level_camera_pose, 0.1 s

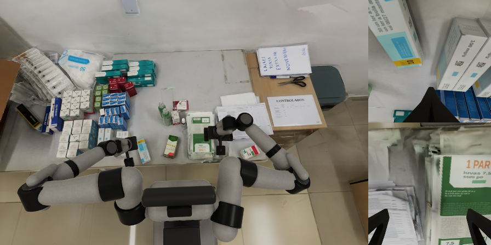R 155 1015 358, -1 100 1, -100 -1 -1, 89. L -293 1052 343, -7 93 35, -98 -1 -19, 0. Camera 1161, -1 91 40, 100 1 0
R539754340499600501400499499089 L427763336493593535402499481000

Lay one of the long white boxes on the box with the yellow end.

L421763338496596527401499488002
